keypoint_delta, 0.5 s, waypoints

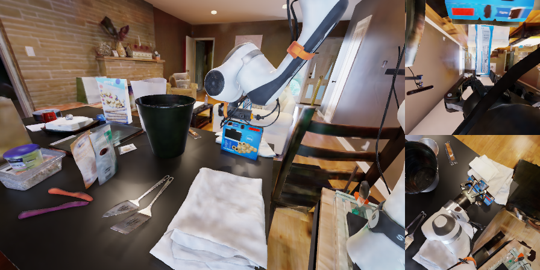R 216 125 740, 54 22 81, -83 3 55, 46. Camera 430, 2 41 91, 100 -4 0

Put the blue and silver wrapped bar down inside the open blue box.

R497579501464491526530488482
